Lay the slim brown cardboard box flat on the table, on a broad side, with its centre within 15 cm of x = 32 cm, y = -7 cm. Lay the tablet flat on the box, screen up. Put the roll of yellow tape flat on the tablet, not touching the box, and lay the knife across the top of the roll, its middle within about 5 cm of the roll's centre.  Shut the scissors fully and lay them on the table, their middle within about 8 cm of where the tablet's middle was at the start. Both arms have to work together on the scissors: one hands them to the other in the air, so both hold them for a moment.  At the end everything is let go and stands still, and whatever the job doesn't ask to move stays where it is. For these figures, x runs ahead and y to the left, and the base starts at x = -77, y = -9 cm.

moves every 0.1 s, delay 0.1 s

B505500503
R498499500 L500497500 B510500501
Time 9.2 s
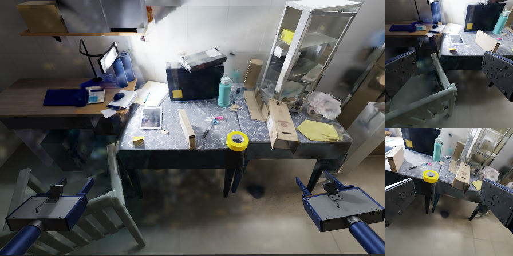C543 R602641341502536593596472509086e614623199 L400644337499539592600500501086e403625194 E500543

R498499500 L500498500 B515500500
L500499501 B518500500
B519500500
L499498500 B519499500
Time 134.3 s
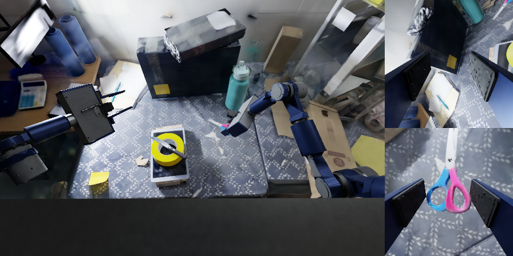C558 R537671359468593519552500586059e591619282 L443620354551541575532572439049e348605252 E500557

hold
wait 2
L500504503499499500500e503503501
L500516510495497499500e511511505
L503530517489494498500e523520511
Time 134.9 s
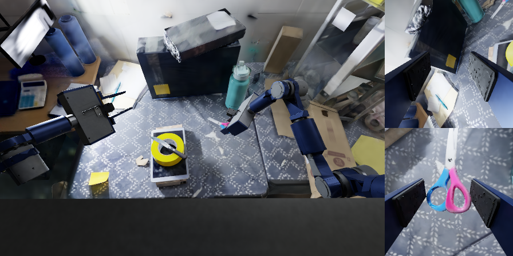C558 R537670359468593519552500586059e591618283 L443623355551543575533570437049e350606253 E500557

L511540520485493496500e535527519
L526545519481495494500e546529525
L544545511477499493500e555526531
L562538501476503492500e561520536
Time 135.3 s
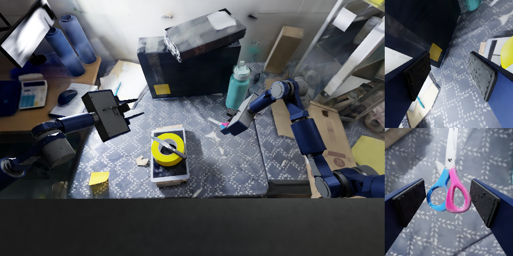C558 R537670359468593519552500586059e591618283 L450642362548558566542550425049e365616261 E500557

L581524490476508491500e566512538
L589508479477513491500e567504538
L586496470480515492500e561496533
L579485467484515493500e553492528
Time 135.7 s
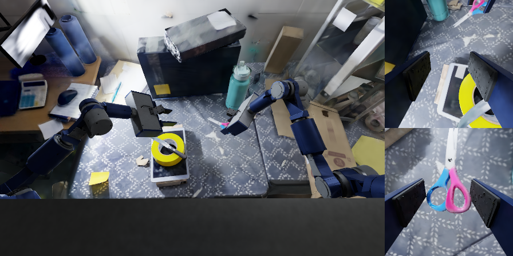C558 R537670359468593519552500586059e591618283 L484651356563569535534516407049e391621276 E500557

L560483471488513494500e541490520
L534487481493508496500e524494511
L513494493497503499500e510497504
L502499499
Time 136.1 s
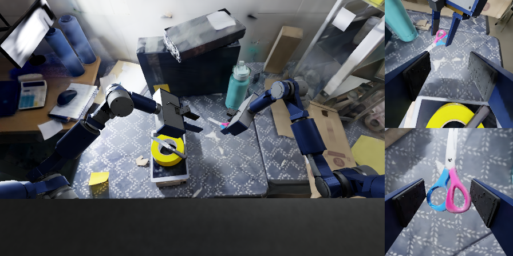C558 R537670359468593519552500586059e591618283 L506645346572568514520499402049e407618284 E500557

hold
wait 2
R499499499500498500500e499499501
R494495498500491499500e496496506
R489489497500484499500e493490513
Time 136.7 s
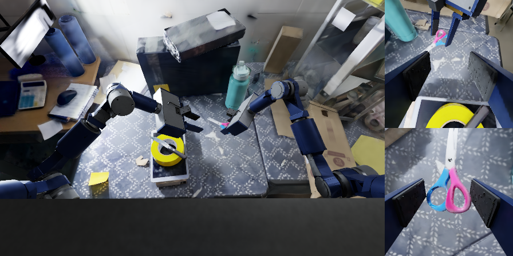C558 R536671359468593518549500587059e591618284 L506645346572568513519499402049e407618284 E500557

R485484495499478499500e490486517
R482479493500474500500e487482520
R480475491500472501500e487481520
R482476490500472501500e487479520
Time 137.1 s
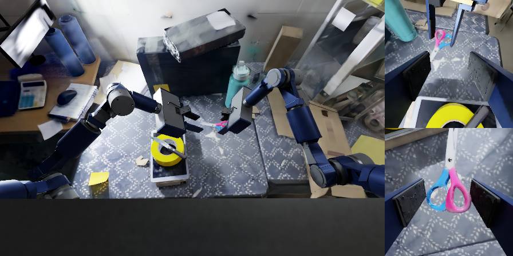C558 R530664356465593505516500599059e587612290 L506645346572568513519499402049e407618284 E500557

R484476491500475501500e487480517
R488480492500481501500e490484513
R492487495500488501500e494490508
R497496498500495501500e498497502
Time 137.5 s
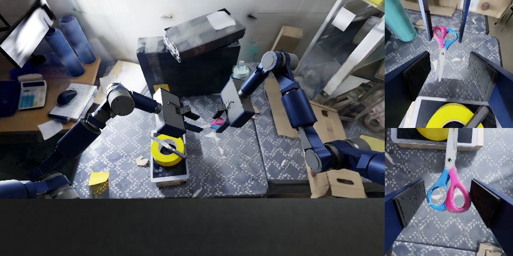C558 R524655352464593494483500599059e582605296 L506645346572568513519499402049e407618284 E500557

hold
hold
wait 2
L507509504501501500496
L513517507501502500500
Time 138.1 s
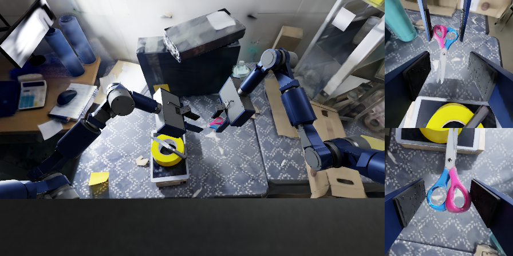C558 R523654352463593493480500598059e582604297 L506646346572568514519499402048e408618284 E500557

L512517506500502500500
L507507503
L506506503
L507509503500501500500
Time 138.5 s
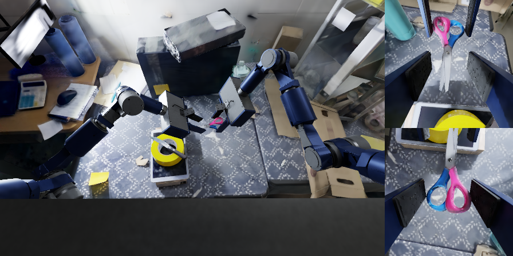C558 R523654352463593493480500598059e582604297 L509652349572568513518500402046e410617285 E500557

L506508503
L505506503500501500500
L504505502
L504504501
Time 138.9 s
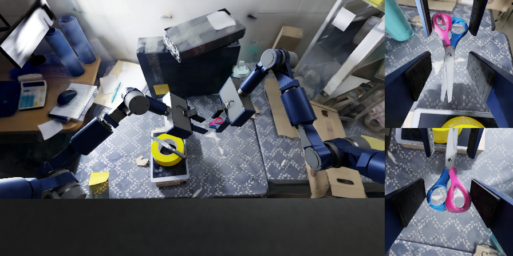C558 R523654352463593493480500598059e582604297 L512655350572568512516500401046e412616286 E500557

L503504501500501500500
L503504502
L503504502
L503503501
